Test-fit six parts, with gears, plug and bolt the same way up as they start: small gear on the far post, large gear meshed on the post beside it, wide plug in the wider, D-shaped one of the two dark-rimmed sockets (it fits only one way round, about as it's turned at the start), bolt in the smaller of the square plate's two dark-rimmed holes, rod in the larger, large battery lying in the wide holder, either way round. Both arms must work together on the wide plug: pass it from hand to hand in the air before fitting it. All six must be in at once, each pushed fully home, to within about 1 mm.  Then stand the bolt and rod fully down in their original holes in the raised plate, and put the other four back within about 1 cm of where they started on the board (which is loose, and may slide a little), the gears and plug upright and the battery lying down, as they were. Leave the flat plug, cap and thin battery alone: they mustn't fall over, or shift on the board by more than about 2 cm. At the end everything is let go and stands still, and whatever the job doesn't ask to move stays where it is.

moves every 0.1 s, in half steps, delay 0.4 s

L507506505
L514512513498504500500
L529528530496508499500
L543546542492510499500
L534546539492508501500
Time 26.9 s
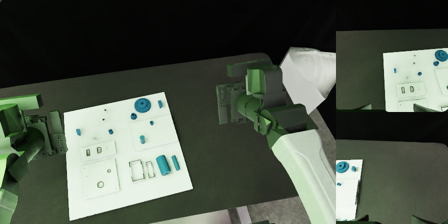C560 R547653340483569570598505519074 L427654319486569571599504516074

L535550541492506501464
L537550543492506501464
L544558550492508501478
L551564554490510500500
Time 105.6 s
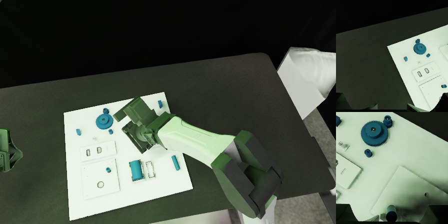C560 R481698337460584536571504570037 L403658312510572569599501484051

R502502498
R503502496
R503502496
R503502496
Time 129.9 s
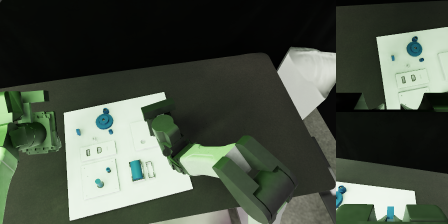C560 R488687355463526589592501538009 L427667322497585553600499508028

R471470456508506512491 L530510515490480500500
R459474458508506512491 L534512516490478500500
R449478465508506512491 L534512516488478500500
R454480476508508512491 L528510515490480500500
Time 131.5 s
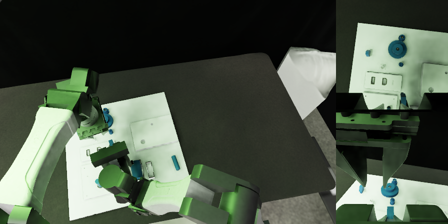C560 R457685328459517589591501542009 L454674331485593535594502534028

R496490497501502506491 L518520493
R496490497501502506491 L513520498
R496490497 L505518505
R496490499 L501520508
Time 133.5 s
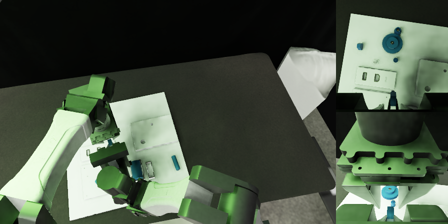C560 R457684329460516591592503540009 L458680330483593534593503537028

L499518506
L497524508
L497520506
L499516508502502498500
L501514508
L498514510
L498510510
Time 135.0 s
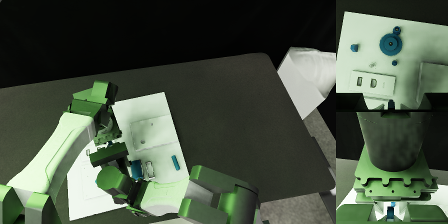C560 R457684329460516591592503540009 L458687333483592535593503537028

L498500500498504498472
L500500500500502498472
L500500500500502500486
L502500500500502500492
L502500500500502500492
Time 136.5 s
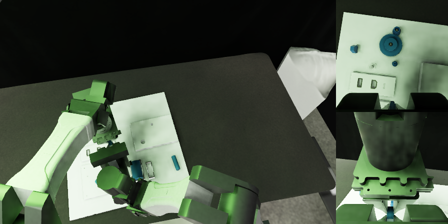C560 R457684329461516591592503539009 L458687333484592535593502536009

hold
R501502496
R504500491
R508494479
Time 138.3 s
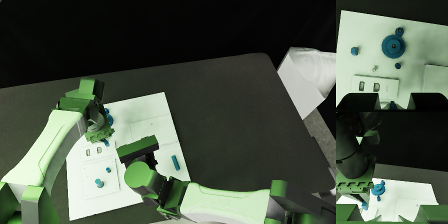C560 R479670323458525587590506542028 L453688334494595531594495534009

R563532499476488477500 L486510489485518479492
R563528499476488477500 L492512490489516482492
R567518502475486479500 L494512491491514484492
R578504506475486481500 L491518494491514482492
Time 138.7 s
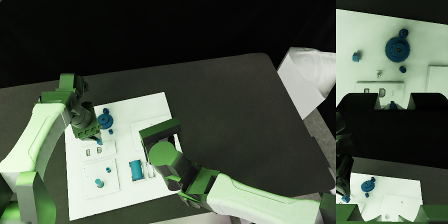C560 R493665328457534584590507543028 L447690335508597525595485529009

R561492509482490487500 L489514496494510487492
R554488506482488487500 L491516494495508491492
R558492506478486486500 L497514495497506493492
R574492509475486483500 L501518496497506495492
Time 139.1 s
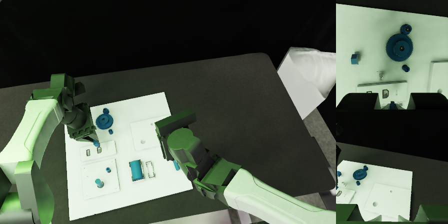C560 R505668329458546579589505544028 L446692335518597519594478524009

R560494507482490487500 L499518496497504495492
R557492500482486489500 L496518497
R559494498478484488500 L496518497
R570488504476486488500 L496520497
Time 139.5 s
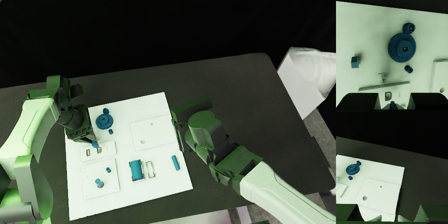C560 R513664332458552574589505546028 L445694335521596518594475523009

R558490506482488489500 L497522495
R543502499480486488500 L497520495
R536514494477486490500 L497518495
R535512498479488490500 L497516495
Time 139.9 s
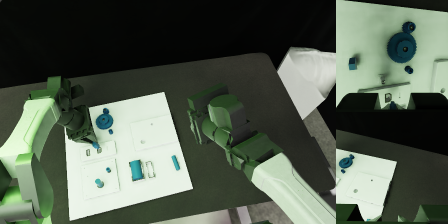C560 R524661334459559570588505548028 L445695335522596517594474522009

R536508502483492493500 L497514495
R528506501487492494500 L497514495
R522506502487494496500 L497514493
R520506502489494496500 L497514493
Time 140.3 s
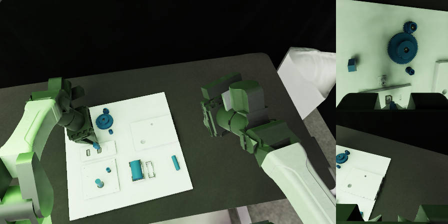C560 R532658336459564565586505550028 L445696335522596517594474522009

R519504505489496496500 L497512493
R521504506491496496500 L496508497
R521504508491496496500
R515506505492498497500
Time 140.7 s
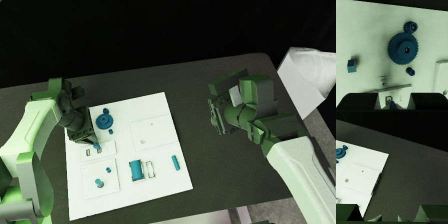C560 R536658336459568561585505552028 L445697335523596517594474522009

R509506504492498497500
R506506503494498497500
R505506505494498499500
R505506507
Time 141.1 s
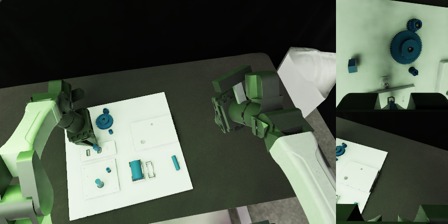C560 R539657336459569559585505553028 L444698334523596516594474522009

R505504507
R503504507
R504502503
hold
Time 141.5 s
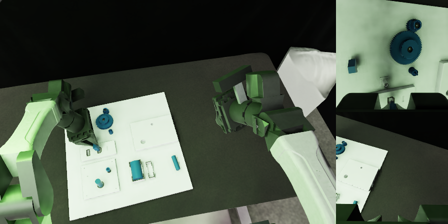C560 R539657336459570558584506553028 L444698334523596516594474522009

hold
hold
hold
L500502498
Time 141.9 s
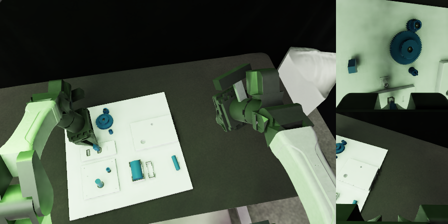C560 R540658337459572556584506553028 L444698334523596516594474522009

L502504498
L502508498498502500492
L502508498
L502508500498502500492
L502510500
L502508500
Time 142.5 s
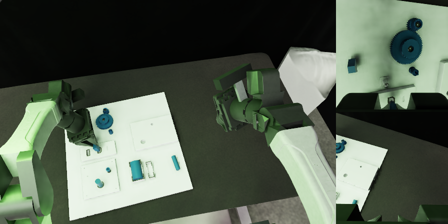C560 R540658337459572556584506553028 L444699334523596516594474522009

L502504500
hold
hold
hold
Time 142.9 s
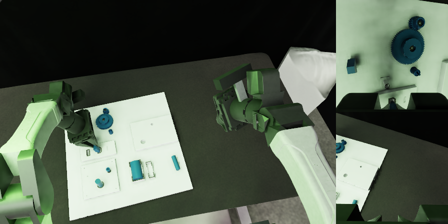C560 R540658337459572556584506553028 L444700334523596515594474522009

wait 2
L500502502
L497502504
L495502505
L492500509504500501492
L492498509
L492498509
L493498507
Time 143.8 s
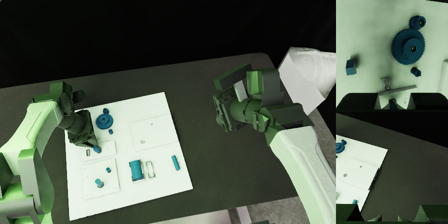C560 R540658337459572556584506553028 L444701334524596514594474521009

L493500505
L495502503498500500492
L497504504
L499504504497500504492
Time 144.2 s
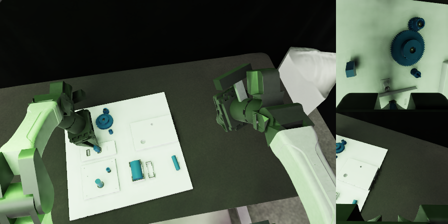C560 R540658337459572556584506553028 L444701334524596515594473521009

L499500504499498506492
L500500502503498515492
L498500502506496523492
L498502502509494532492
L500502502510494536492
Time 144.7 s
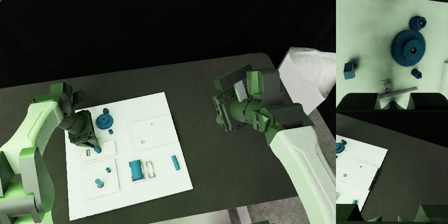C560 R540658337459572556584506553028 L445702334525596515594473521009

L500504500509494538492
L500504500509494538492
L500504500510494536492
L500504498511494532492
L498502498506494521492
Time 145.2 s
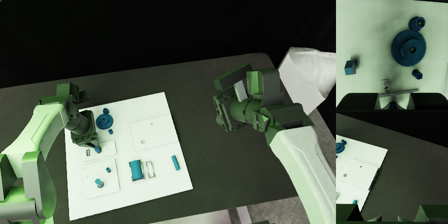C560 R540658337459572556584506553028 L445702334510598519597486521009

L498502500504494513492
L498500498501494506492
L500500498501494504492
L500500498501496504492
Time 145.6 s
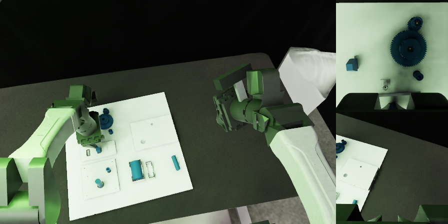C560 R540658337459572556584506553028 L445703334496597523598499520009

L500492498504496503492
L500484498506496503492
L498478500508496501522
L498472500508498501522
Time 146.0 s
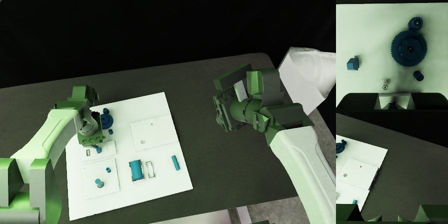C560 R540658337459572556584506553028 L445703334494597523598501521009

L500464500510498502521
L499450504514498502500
L499442506516498501500
L501440508516498501500
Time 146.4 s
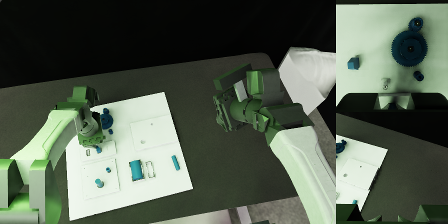C560 R540658337459572556584506553028 L445704334493597524598502521030

L501436508518498501500
L501430508520498502500
L500426514526500501500
L500422522532502502500
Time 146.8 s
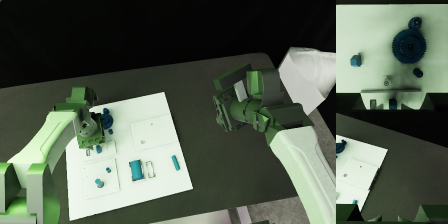C560 R540658337459572556584506553028 L445700334493596527598501521031

L501438539540508503524
L503454553544512504524
L504472570548518506513
L507478585552520507500
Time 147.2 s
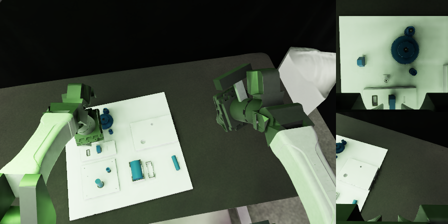C560 R540658337459572556584506553028 L445694335493594533598500521031

L507478597553524509500
L508474605553524509500
L508478605547524508500
L507492597535524508500
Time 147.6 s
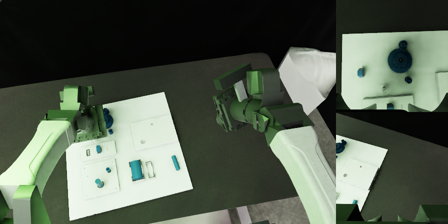C560 R540658337459572556584506553028 L445693340494588548599498517054

L507500564521518508500
L506504548511514506500
L504496545507512505500
L503486541508510503500
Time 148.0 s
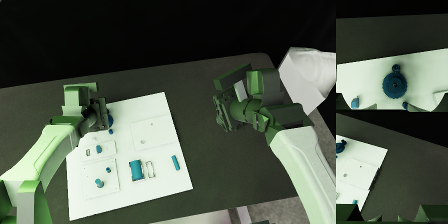C560 R540658337459572556584506553028 L445693353496575566600500506053

L504494533506506501500
L505500519502504500500
L505506517500504500500
L503500517
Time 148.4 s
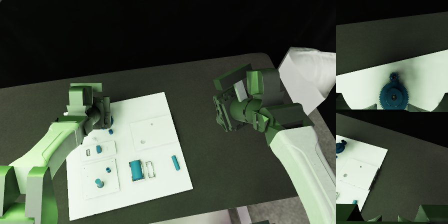C560 R540658337459572556584506553028 L446698358498574568600502500053

L503496517500504500500
L503494517
L503498515500502500500
L504498511
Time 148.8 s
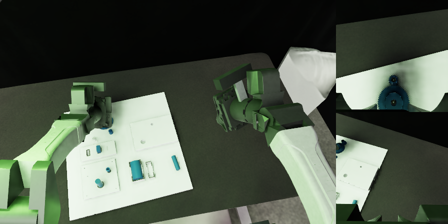C560 R540658337459572556584506553028 L446701359499575567600503498053

L504498511498502502500
L502496511
L500494510
L499494506
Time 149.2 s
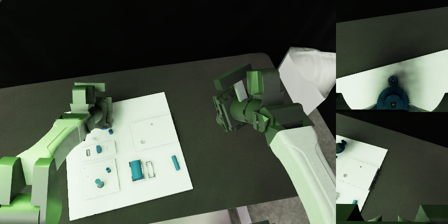C560 R540658337459572556584506553028 L446703360499575566600503498053

L501494506
L501494506
L501494506
L499494506
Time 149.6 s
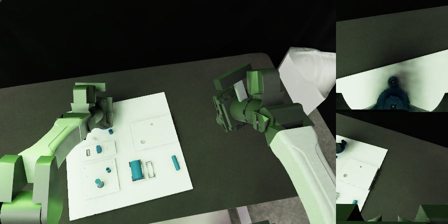C560 R540658337459572556584506553028 L446703361499575566600503498053

L499494506
L500494502
hold
hold
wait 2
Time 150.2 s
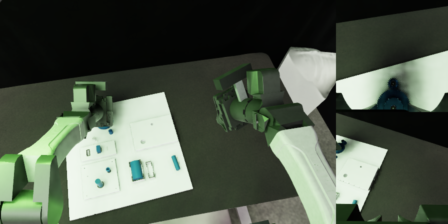C560 R540658337459572556584506553028 L446702361499576566600503497053

hold
hold
L500498502500500500460
L500498502500500500460
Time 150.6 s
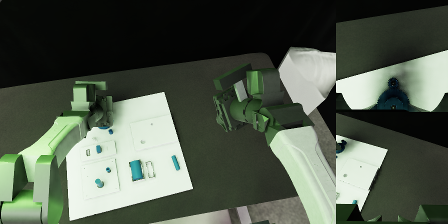C560 R540658337459572556584506553028 L446703361499576565600503497053

L500498502500500500461
L500502500500500500472
L500502500500500500472
L500500500500500500472
L500498502
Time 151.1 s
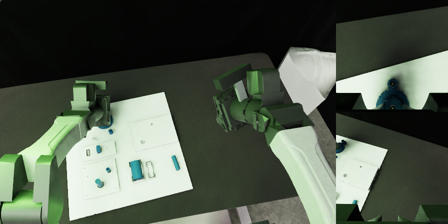C560 R540658337459572556584506553028 L446702361500576565600503497030

L500496502
L499490504
L499486504
L499478504
L501472504
L502462502
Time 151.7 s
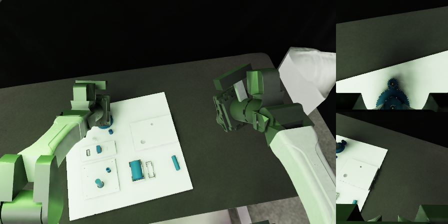C560 R540658337459572556584506553028 L446702361500576565600503497030

L502454502506500499490
L500444502511500498490
L500432500513500498490
L509422504516502499490
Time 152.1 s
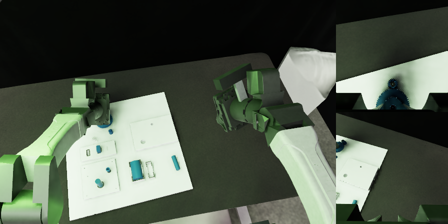C560 R540658337459572556584506553028 L446700361500577564600503497030

L519418507516504499490
L543430520516508499490
L566442530513512498490
L585458535509516497490
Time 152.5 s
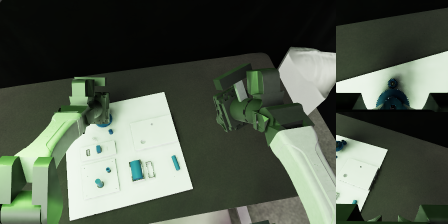C560 R540658337459572556584506553028 L446698361500577564600503497030

L589476538504516499490
L580502530498514498490
L573524521492512499490
L571528521492512501490
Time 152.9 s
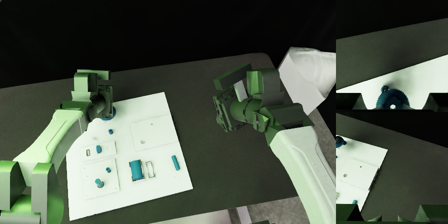C560 R540658337459572556584506553028 L453689365503572569600503492030

L565518522494510499490
L565520522496512499490
L559524521496510499490
L542522514496508499490
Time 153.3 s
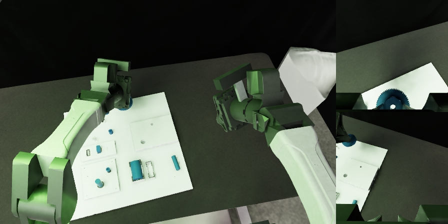C560 R540658337459572556584506553028 L468688372511571569598503482030

L529532507494506499490
L522536502492504501490
L515526505
L510526502
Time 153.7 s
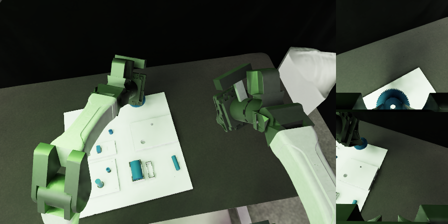C560 R540658337459572556584506553028 L478691377515571568597503476030

L507526497496502499490
L507518497
L509524497496502499490
L507528497
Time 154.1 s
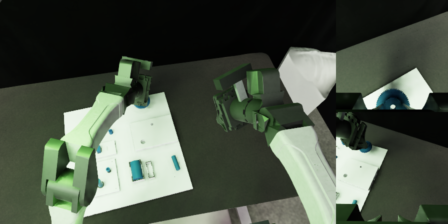C560 R540658337459572556584506553028 L480695378515573566597503475030

L509528497494502499490
L508526499
L508524499
L508516499498502500490
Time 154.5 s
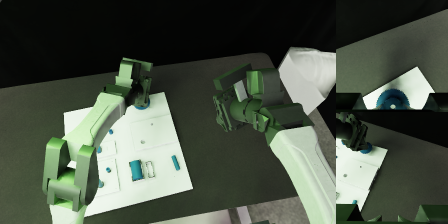C560 R540658337459572556584506553028 L480698377515575565597503475030

L508512499
L508512501
L508510501
L506508501
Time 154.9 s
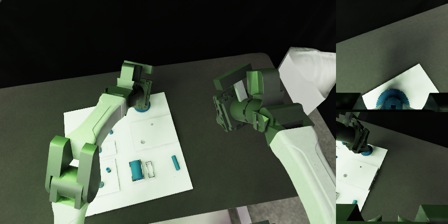C560 R540658337459572556584506553028 L480701377514576564597503475030

L506506501
L506504503
L506504503
L506504501
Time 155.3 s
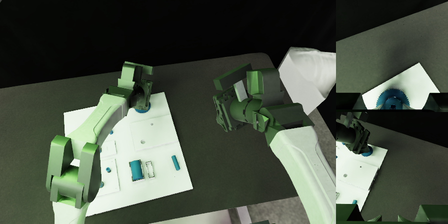C560 R540658337459572556584506553028 L480702377514576563597503474030

L504502501
hold
hold
hold
L498504498
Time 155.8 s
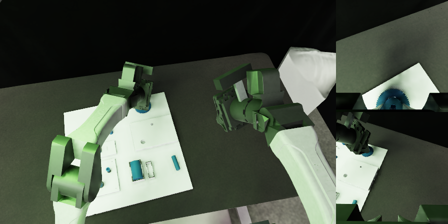C560 R540658337459572556584506553028 L481702377515576563597503474030

L498504498
L498504498
L498504498
L498504498
